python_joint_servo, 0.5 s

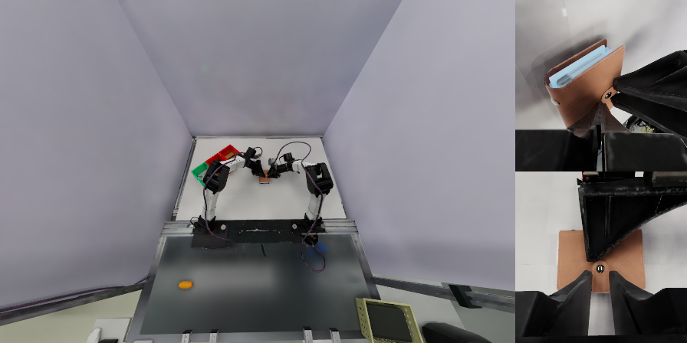R joints 14 113 66 -16 -61 -60, 351 -71 51, -2 90 -43, 100 2 -1, 19. L joints -31 127 90 -26 37 -41, 350 -41 45, 1 -70 -71, 2 -71 70, 0. Camera -162 13 954, 51 -1 -86, -1 -100 0
right.servo_j([0.252, 1.971, 1.143, -0.282, -1.060, -1.047])
right.gripper.move(0.019)
left.servo_j([-0.543, 2.210, 1.563, -0.452, 0.641, -0.721])
left.gripper.move(0.000)

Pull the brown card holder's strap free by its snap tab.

right.servo_j([0.336, 1.973, 1.252, -0.477, -0.877, -1.075])
right.gripper.move(0.000)
left.servo_j([-0.530, 2.196, 1.518, -0.488, 0.605, -0.695])
